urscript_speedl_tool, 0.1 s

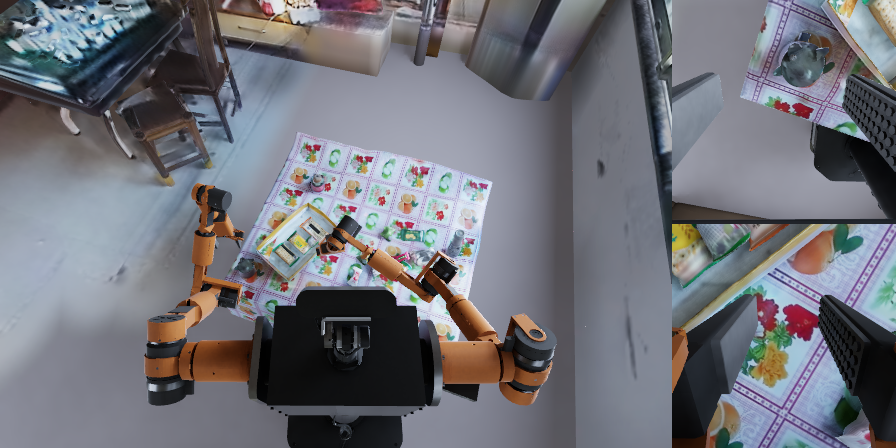R -51 1341 638, -9 93 36, 98 2 18, 39. L -402 1208 599, -1 100 -2, 100 1 0, 72. Camera 1418, -2 87 49, 100 2 0

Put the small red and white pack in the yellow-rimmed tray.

speedl(in_tool([-0.114, 0.103, -0.014, -0.24, -0.11, 0.77]), a=5) # right
rq_move(112) # right
speedl(in_tool([0.000, 0.000, 0.000, 0.00, 0.00, 0.00]), a=5) # left
rq_move(2) # left
